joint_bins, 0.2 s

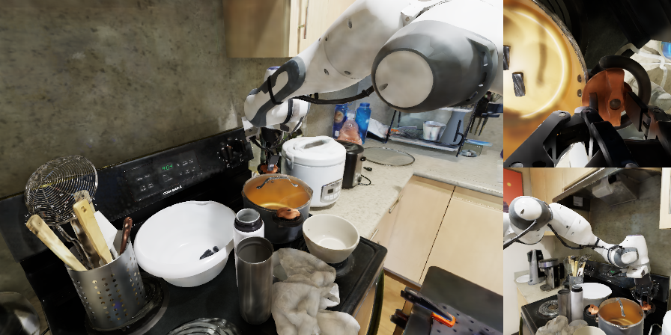R joints 13 40 -34 -89 23 134 100, 723 -199 167, 15 -8 -99, 77 -62 16, 29. Camera 205 443 542, 62 -66 -42, -73 -68 -2

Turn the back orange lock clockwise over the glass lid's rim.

128 128 128 127 128 129 128 96
